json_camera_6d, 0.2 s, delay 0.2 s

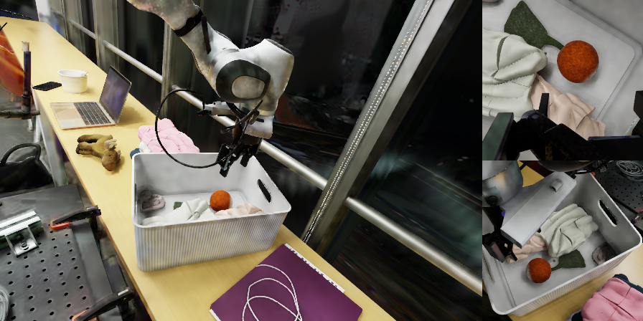R -22 26 693, -29 76 58, 63 -30 72, 83. Camera 548, 21 -84 -49
{"arm": {"position": [-0.022, 0.026, 0.693], "rotation": [-0.716, -0.575, 0.396, 0.633, -0.296, 0.715], "gripper": 0.083}}

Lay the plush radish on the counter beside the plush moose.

{"arm": {"position": [-0.021, 0.028, 0.701], "rotation": [-0.694, -0.595, 0.407, 0.645, -0.260, 0.719], "gripper": 0.084}}
